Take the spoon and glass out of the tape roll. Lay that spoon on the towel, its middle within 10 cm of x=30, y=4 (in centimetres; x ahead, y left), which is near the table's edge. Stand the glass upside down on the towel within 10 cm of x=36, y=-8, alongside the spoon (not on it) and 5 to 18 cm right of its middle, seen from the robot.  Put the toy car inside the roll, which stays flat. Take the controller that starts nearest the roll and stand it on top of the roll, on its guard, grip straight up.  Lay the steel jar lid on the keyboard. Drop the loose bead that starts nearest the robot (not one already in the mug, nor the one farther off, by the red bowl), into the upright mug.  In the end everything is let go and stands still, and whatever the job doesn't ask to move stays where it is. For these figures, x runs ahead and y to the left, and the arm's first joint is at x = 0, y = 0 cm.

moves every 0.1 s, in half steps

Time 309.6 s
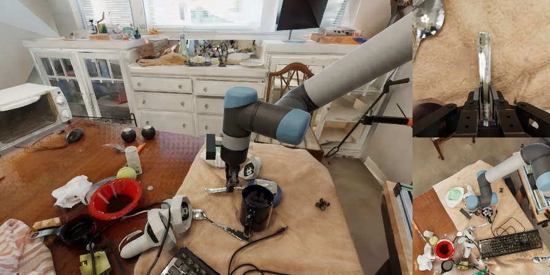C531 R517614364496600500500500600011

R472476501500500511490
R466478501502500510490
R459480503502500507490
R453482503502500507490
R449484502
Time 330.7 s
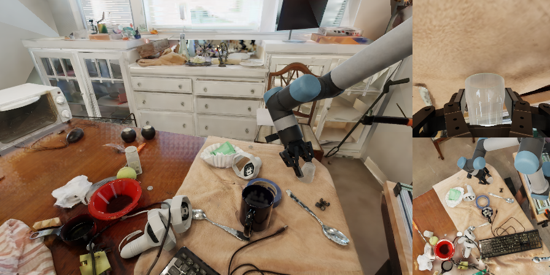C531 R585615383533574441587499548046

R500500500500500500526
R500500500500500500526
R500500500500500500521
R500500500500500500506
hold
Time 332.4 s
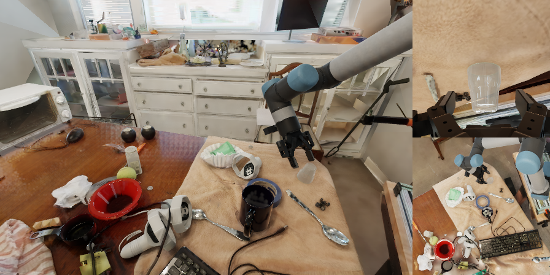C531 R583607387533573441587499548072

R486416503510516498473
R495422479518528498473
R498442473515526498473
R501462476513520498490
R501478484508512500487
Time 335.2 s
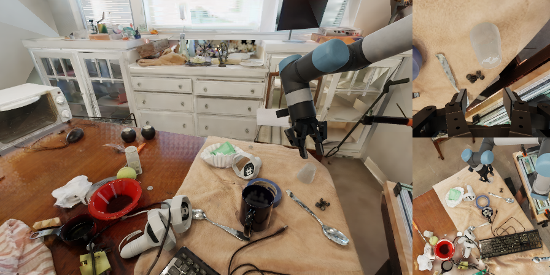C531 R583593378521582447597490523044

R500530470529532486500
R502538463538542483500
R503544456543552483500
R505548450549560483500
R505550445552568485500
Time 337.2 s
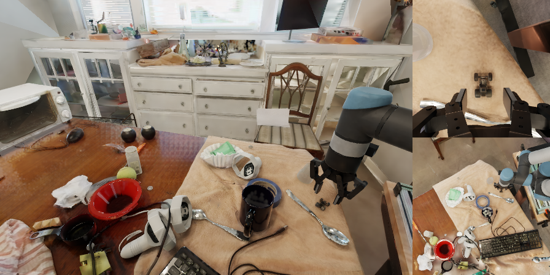C531 R587612354500600499561499421044

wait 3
R500502503
R499504501
R499506501
R499508501
R500508503
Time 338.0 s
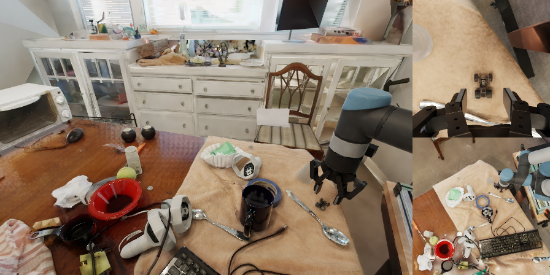C531 R587612354501600499561499421044

R501510501
R501510501
R500510500
R500510500
R500508500
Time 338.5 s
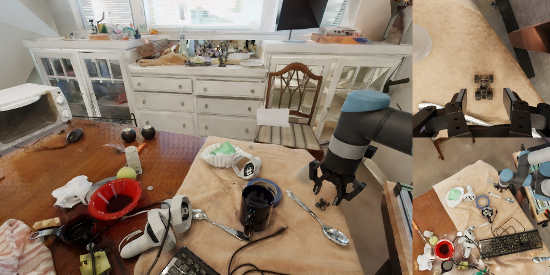C531 R587613354501600500562499421044

R500508500
R500510500
R500510500
R500510500
R500510500
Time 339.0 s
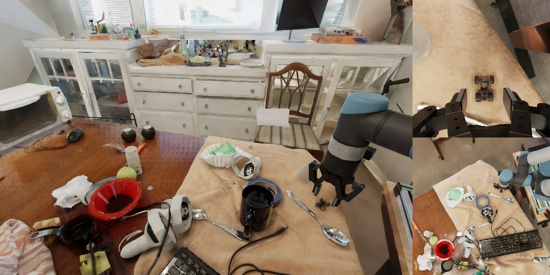C531 R587615354501600500562499421044

R500510500
R500510500
R500510500
R500510500
R500508500
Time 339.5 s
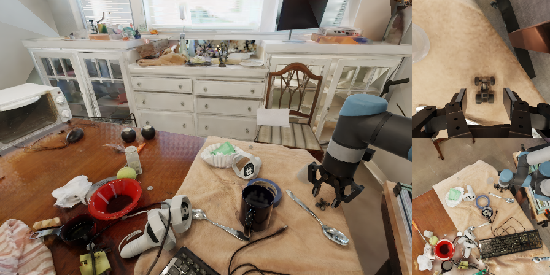C531 R587616354501600500562499421044

R500508500
R500510500
R500510500
R501510499
R501510499
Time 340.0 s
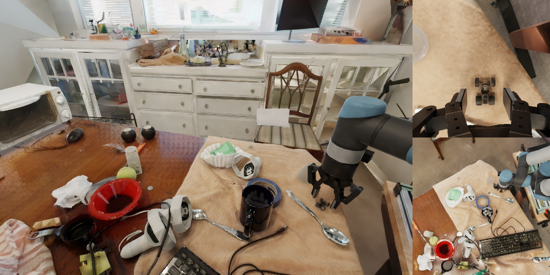C531 R587617354501600500562499421044

R501508499
R500508500
R500508500
R500508500
R500508500
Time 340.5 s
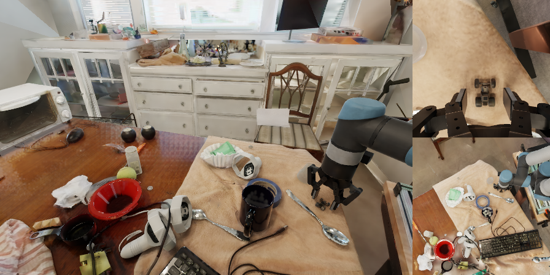C531 R587618354501600500562499421044

R500508500
R501508499
R501508499
R501508499
R500508500
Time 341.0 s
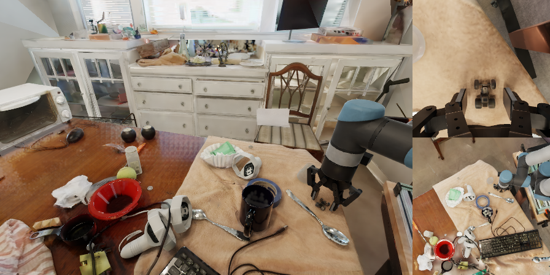C531 R587619354501600500562499421044

R500508500
R500508500
R500508500
R500506500
R500504500
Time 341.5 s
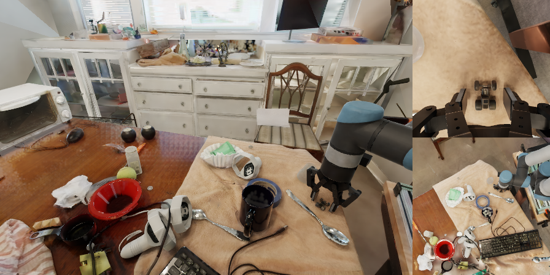C531 R587620354501600500562499421044

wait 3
R501500499
R501496499
hold
R500496500
R500496500501500501460
R500498500501500501460
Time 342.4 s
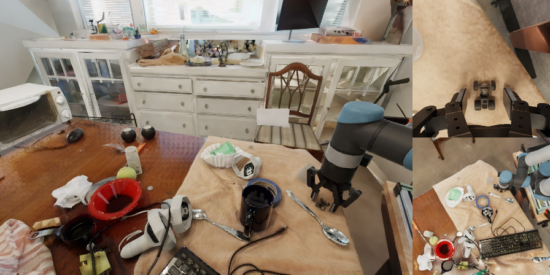C531 R587620354501600499562499421044

R500498500501500501460
hold
R499498501500500500471
R499498501500500500476
R499498501500500500476
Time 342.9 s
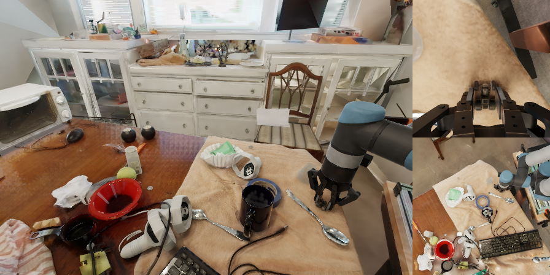C531 R587620354500600500562500421024

R500498503500500500476
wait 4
R499482501
R497466500
R476448505
R456434509500498500490
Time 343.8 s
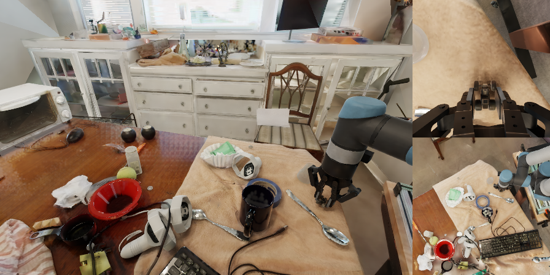C531 R586616355500600500562500421024

R458446507
R468462505
R479478502
R489490500
R496496499
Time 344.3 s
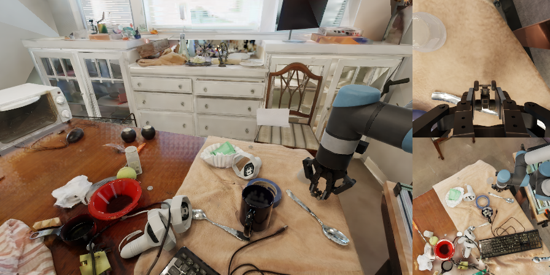C531 R582611356500600500562500422024

R499498499
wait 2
R481496509
R430490528
R362488549
R298492558
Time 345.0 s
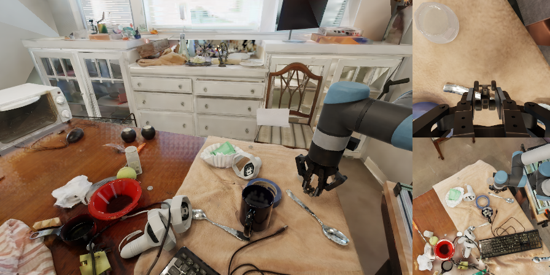C531 R574609358500600500562500422024

R266504552
R285514537
R342516520
R401514509
R448512503
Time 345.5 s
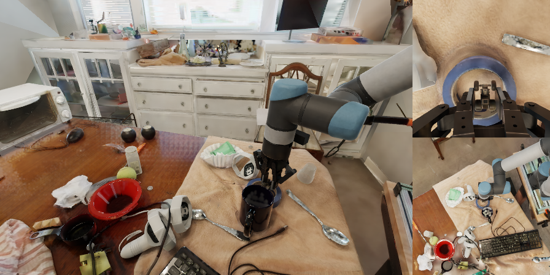C531 R546610364500600500562500422024

R477508501
R492506500
R497506500
R500504500
hold
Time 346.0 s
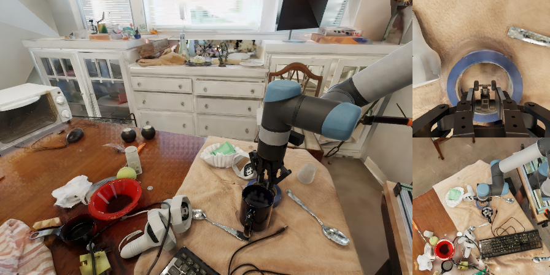C531 R544610364500600500562500422024

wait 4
R501512501
R500524500
R500532500
R501538499
R501540499
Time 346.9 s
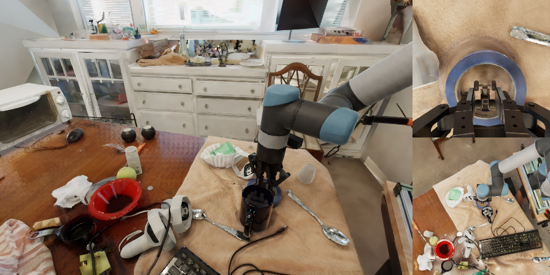C531 R544614364500600500562500422024

R501540499
R501530499
R501522499
R503514497500498500514
R503508497500498500508
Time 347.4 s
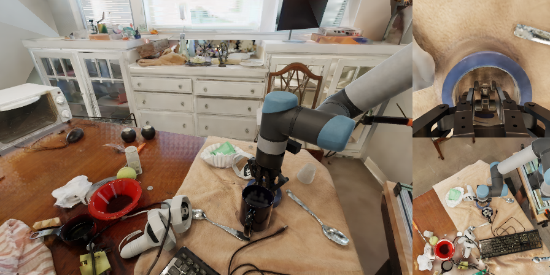C531 R544617364500600500562500422024

R503504497500498500508
R503504497500498500508
R501502499
hold
hold
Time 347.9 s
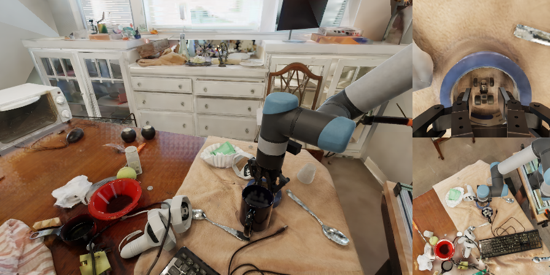C531 R544618364500600500563500422032

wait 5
R501474501
R504448501
R522430509501486499536
R539420517504472498536
R559418528507458498536
R573420533508446500536
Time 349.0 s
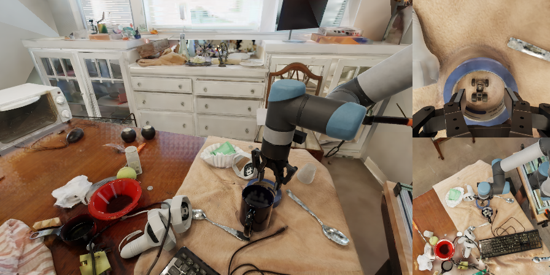C531 R548609365501600501570500429054

R585424535508440500522
R592426536510436498506
R595428536510434498500
R596430538510434498500
R598430536510434498500
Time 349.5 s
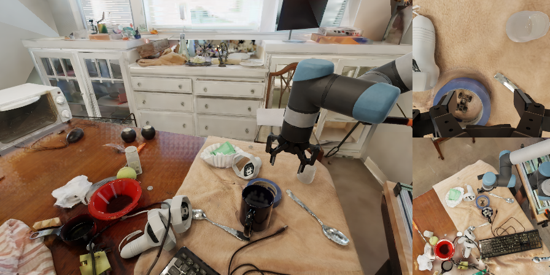C531 R561598371500600506590502456068

R598430536510432498500
R576448527507450498500
R553464519506466500500
R531480510504480498500
R517490505503490500500
